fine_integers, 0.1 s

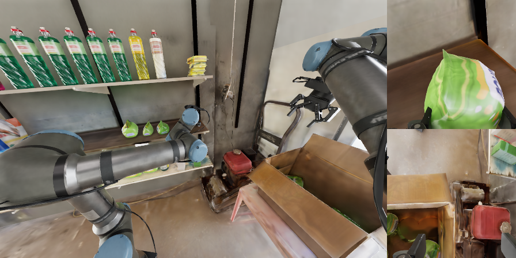R 420 -431 544, 10 37 -92, 88 40 26, 87. L 612 109 457, 87 17 -47, 8 -97 -21, 72. Camera -101 -26 761, 89 14 -43, 12 -99 -7
41970,-43143,54371,-15628,-25357,-5705,8688,61180,10925,45715,-25144,463,-14834,7190

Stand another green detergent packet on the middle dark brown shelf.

41955,-43145,54371,-15628,-25353,-5700,8760,60603,19094,46586,-23915,-1636,-14638,3259
